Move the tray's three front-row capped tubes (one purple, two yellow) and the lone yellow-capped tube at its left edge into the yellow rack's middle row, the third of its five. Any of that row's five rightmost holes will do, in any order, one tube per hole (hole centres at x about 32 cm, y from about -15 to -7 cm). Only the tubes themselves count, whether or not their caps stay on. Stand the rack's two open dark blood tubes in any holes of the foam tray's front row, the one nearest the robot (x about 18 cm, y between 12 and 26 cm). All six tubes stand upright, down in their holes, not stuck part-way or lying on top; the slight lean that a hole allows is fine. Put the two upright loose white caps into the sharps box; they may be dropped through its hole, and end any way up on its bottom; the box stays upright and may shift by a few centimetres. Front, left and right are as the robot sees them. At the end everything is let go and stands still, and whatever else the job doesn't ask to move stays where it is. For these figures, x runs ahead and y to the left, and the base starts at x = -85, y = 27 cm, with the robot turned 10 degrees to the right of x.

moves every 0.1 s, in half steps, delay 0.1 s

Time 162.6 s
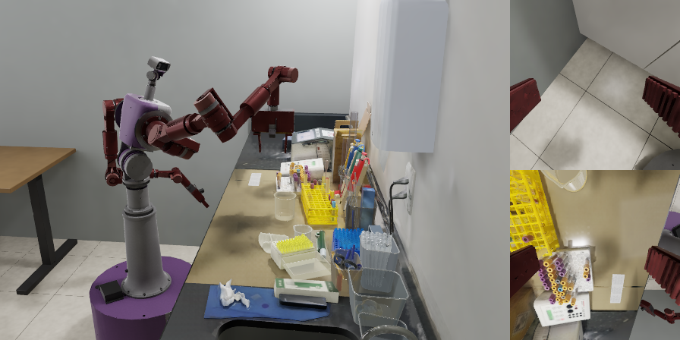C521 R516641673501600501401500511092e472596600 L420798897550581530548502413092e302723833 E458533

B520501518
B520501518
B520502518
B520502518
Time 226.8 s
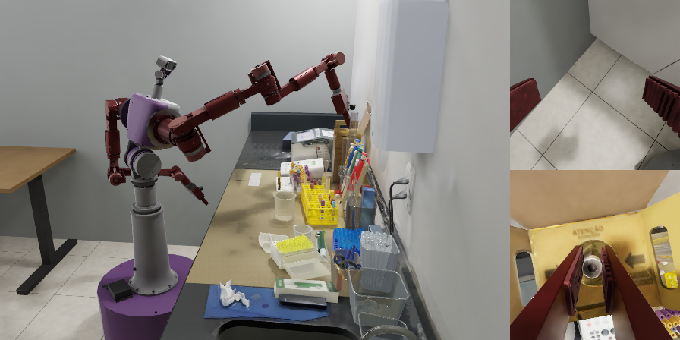C521 R606634742539591489472500404014e512586690 L418798905548581533554502416092e304723834 E458533

hold
R500500500500500500514
R500500500500500500513
R482478498
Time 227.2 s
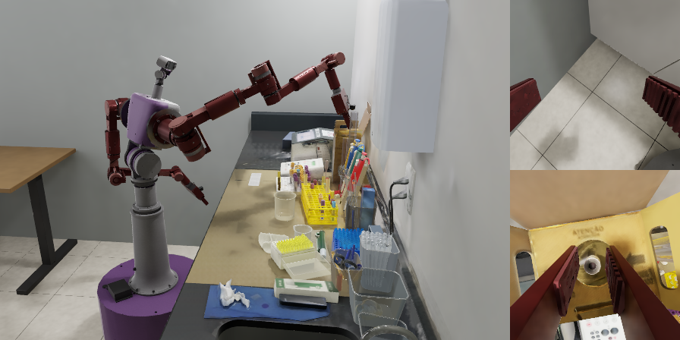C521 R606634742539592489472500404025e512585690 L418798905548581533554502416092e304723834 E458533

R465456494
R441440491
R422436487
R450458490
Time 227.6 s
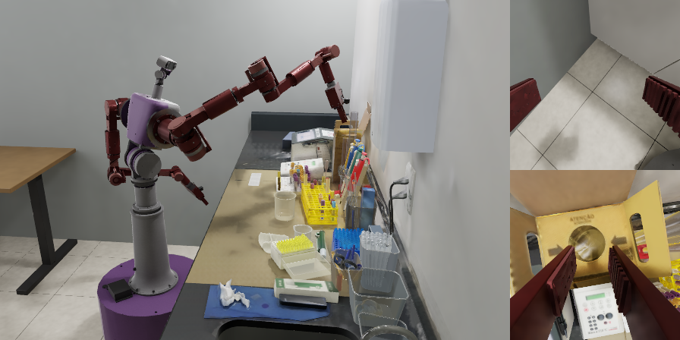C521 R595624740539592489472500404027e510581684 L418798905548581533554502416092e304723834 E458533

R487488495
hold
hold
hold
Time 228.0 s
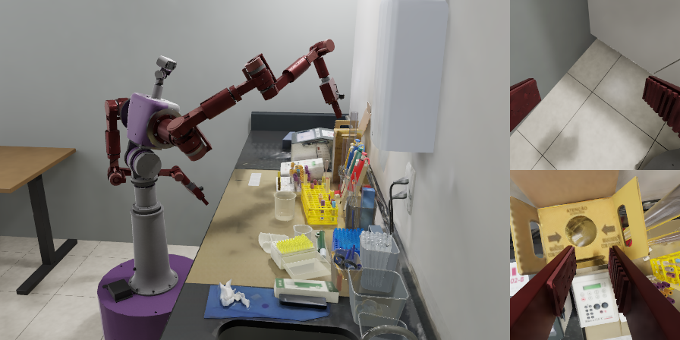C521 R593622740539592490473501404027e509578679 L418798905548581533554502416092e304723834 E458533

hold
R499500488498498502500e501500490
R491504455497492504500e501502456
R480512416493486507500e499504409
R467522385491480509500e494512378
R451532373491476511500e486522361
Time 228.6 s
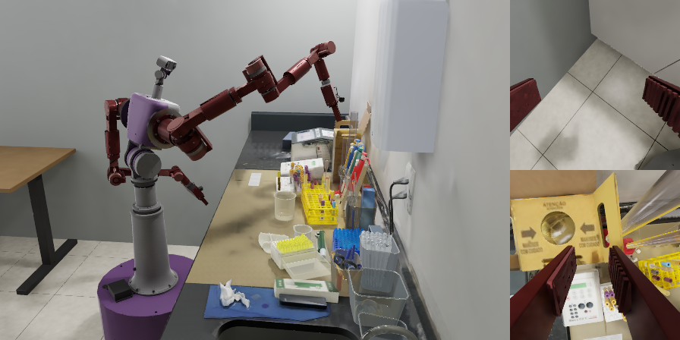C521 R589625725536593488483494402027e508580665 L418798905548581533554502416092e303723834 E458533

R441542374491476511500e478530362
R439546390493478511500e474534376
R444540416495480511500e475534404
R464526448497488506500e483524442
